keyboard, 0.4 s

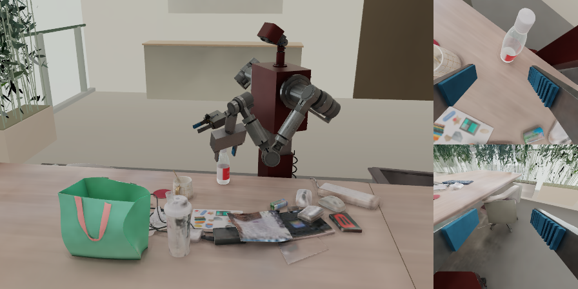R -109 716 2223, -88 34 -33, -35 1 94, 74. L 37 668 1687, -9 86 50, 90 -15 41, 74. Camera 846, 0 34 94, 100 0 0

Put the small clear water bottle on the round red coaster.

L> d4 r24 w44 i5 e14 j9
